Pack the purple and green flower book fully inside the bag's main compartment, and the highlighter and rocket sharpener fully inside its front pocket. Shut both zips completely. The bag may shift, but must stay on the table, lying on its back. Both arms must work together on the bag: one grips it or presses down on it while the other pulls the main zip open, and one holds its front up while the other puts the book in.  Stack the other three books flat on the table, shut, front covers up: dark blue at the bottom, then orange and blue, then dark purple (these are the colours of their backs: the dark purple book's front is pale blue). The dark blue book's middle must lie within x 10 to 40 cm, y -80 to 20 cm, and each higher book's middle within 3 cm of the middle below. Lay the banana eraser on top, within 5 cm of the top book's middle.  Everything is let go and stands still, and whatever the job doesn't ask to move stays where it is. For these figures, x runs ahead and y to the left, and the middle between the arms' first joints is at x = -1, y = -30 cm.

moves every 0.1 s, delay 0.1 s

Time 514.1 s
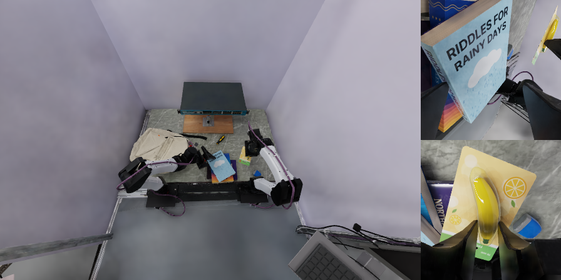C559 R569711347501594535600499500023 L506718338576553539547415525087

L491509497499499503500
L494507498
L496505499
L498503500
hold
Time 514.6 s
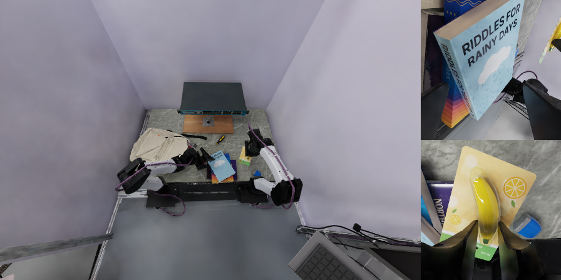C559 R569711347501594535600499500023 L504720336575555538548416526087

hold
hold
hold
L492490497
L484480493
R485501496500496501490 L478473491
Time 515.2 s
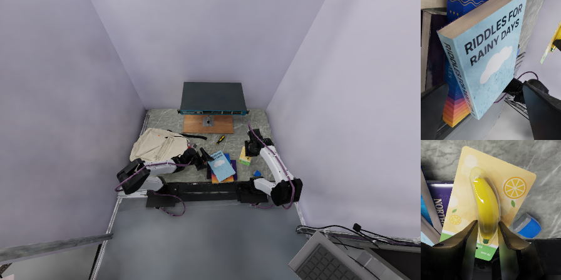C559 R569711347501594535600499500023 L503719336574555538548417526087

R470502493500492501490 L474475493500500502500
R463503491500490500490 L475487493498500505500
R462504490500491500490 L472489494498500507500
R463505491500492500490 L470481497499500507500
R466506493500494499490 L471474501501500506500
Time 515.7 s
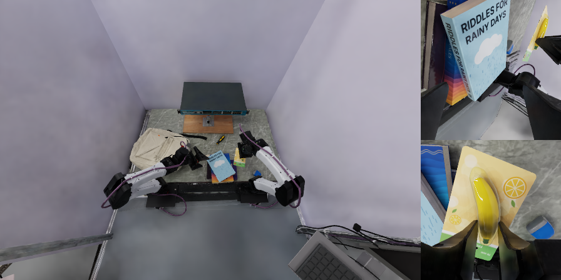C559 R557711344495593535599500515023 L493710334573555542548416526087

R463507494500493499490 L470469502502500506500
R461506497500493499490 L468472499502500507500
R462504499501494500490 L469477497501500507500
R461505500502494501490 L468476497501501507500
R462507499502494501490 L468475497501501507500
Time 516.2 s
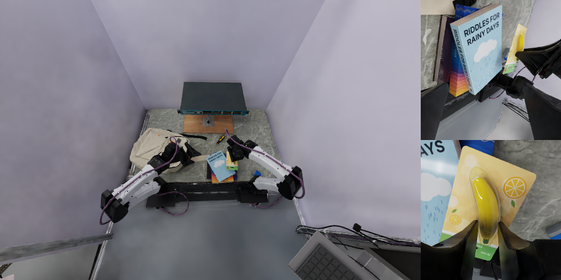C559 R542712339491594533595499530023 L481699336567556549551418524087

R464508499502494500490 L470475498501501507500
R466512500502494500490 L481483495500503505500
R471514501502495501490 L493491492499505503500
R476515502502496501490 L500496492498506501500
R481515503502497501490 L502494495499504500500
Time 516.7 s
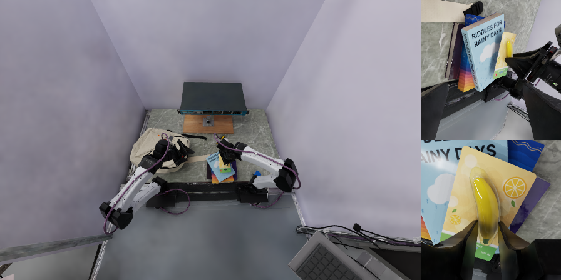C559 R530715336487594532591499541023 L471692336562559552556420524087

R485516502501497500490 L503492499500503499500
R489517502 L503491501501503498500
R492518501500498498490 L503492501
R496517500 L502495501
R499518500 L502497501
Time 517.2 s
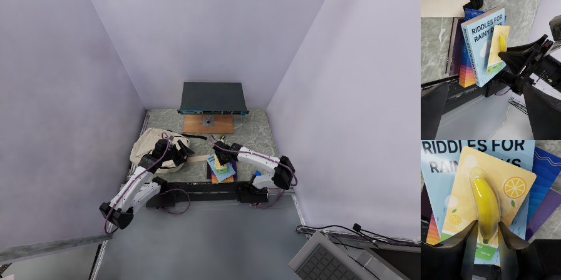C559 R524718336483593532589500545023 L472691335563559550556420523087

R502520500 L501497501
R504522500 L500498502
R505522499500501497490 L500499501
R504518500
R504515500
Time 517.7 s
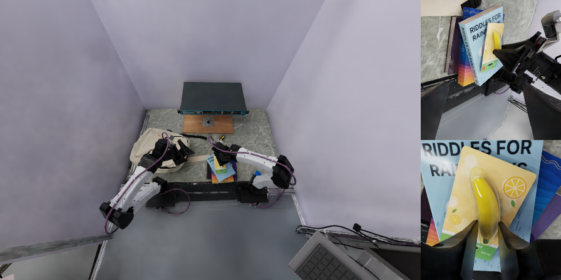C559 R523720336483593533589500546023 L472691335564559549556420522087

R504512500
R504513500499501497490
R505513499499501497523
R505511499499501497523
R504508499499500498521
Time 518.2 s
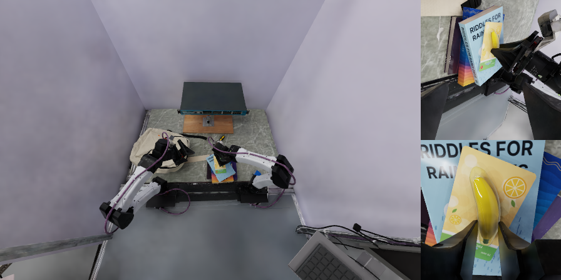C559 R523722337483593533589500546033 L472691335564559549556420522087

R503505500
R504504499
R504504499
R504504499
R504504499
R503504499
R503503498
R503503498
R503503499
R504503499
R503503499
R503503499
R503503498
R503503499
R504488499
R504473499
R518461504500503499500
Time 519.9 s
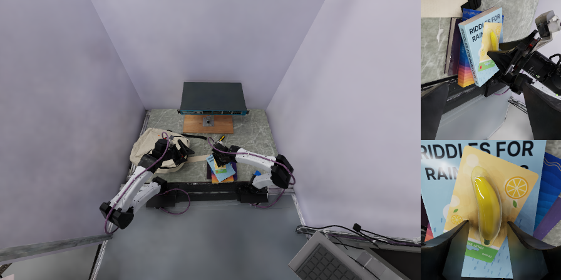C559 R523723336484593533589499546044 L472691335564558550556420522087

R530452510503506500500
R540455516505509502500
R545460516507509503500
R543465515507507503500
R530474510505503502500
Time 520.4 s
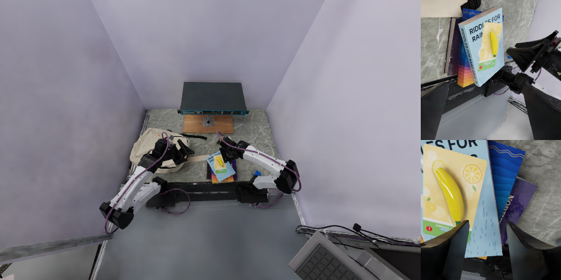C559 R535713341489593536594498534044 L472691335564558550556420522087

R530478509505503501500
R532480509504503501500
R539477512505505502500
R530480508505503503500
R528480506505501503500
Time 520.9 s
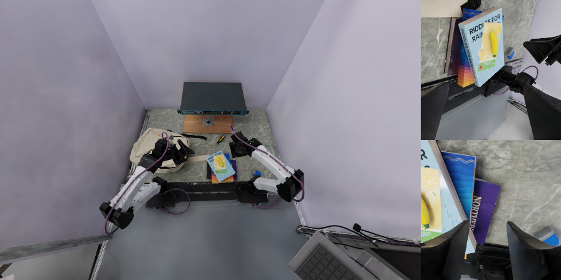C559 R550707347494591542598496522044 L472691335564558550556420522087

R528481507505500503500
R533480509504502503500
R526482507504501503500
R519481505504499503500
R513480506505498504500
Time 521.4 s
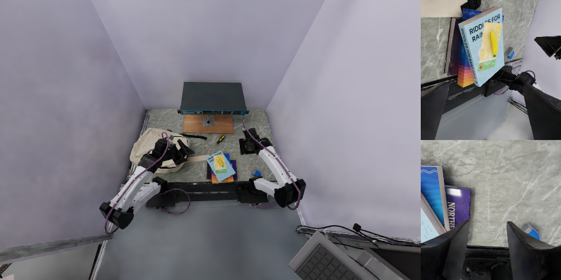C559 R563705351498589545599496512044 L472691335564558550556420522087

R513478507506498504500
R512477508507499504500
R508476508508498504500
R505475507508497504500
R503475508508497504500
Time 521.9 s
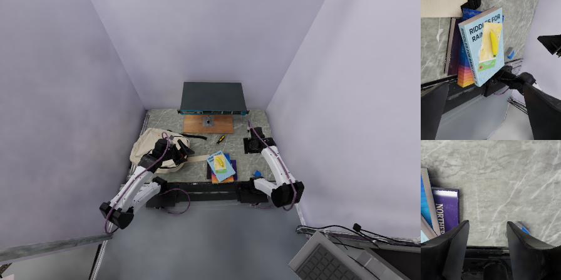C559 R570704352500590544600497508044 L472691335564558550556420522087

R503475508509497504500
R503476508508498503500
R503476508508498503500
R500476508508497503500
R498477507508497503500
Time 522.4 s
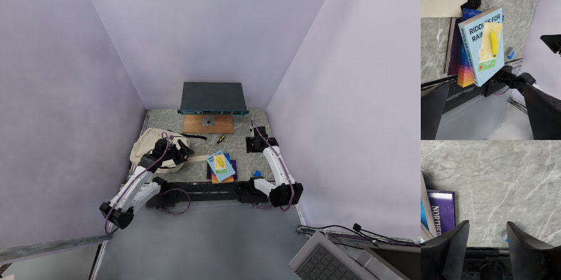C559 R573703353500589545600497506044 L472691335564558550556420522087

R496479506508496503500
R496479505507497503500
R496479505507497503500
R496479505507497503500
R496481505507497503500
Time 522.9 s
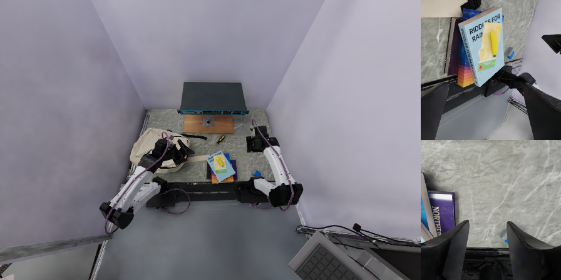C559 R573702353499588547600498507044 L472691335564558550556420522087

R497488502504498502500
R498496500
hold
R500502500
R500502500
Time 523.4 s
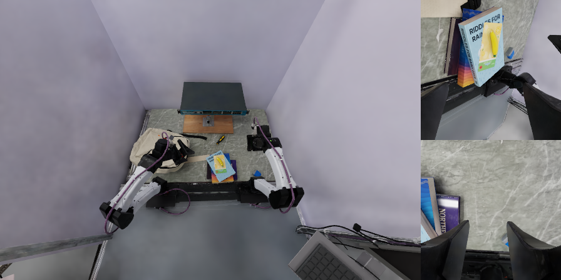C559 R572697354495586551600500509044 L472691335564558550556420522087

hold
hold
hold
hold
hold
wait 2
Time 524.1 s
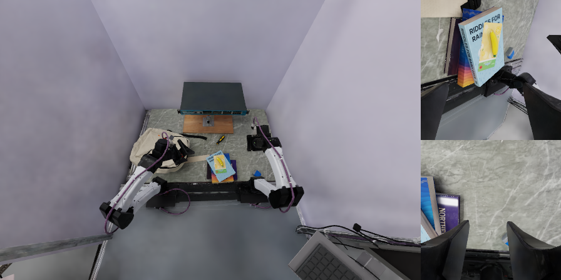C559 R572698354495586550600500509044 L472691335564558550556420522087

hold
hold
hold
hold
hold
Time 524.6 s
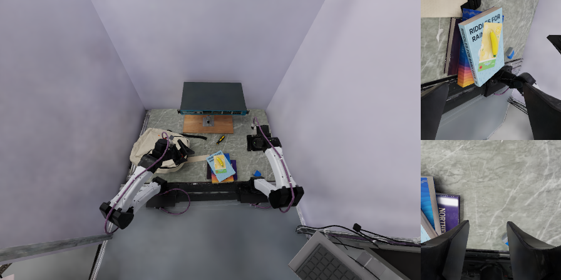C559 R572698354495586550600500509044 L472691335564558550556420522087

hold
hold
hold
hold
hold
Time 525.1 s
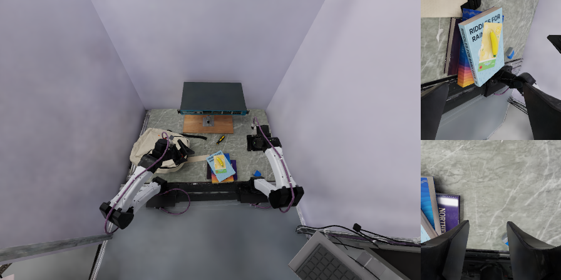C559 R572698354495586550600500509044 L472691335564558550556420522087

done
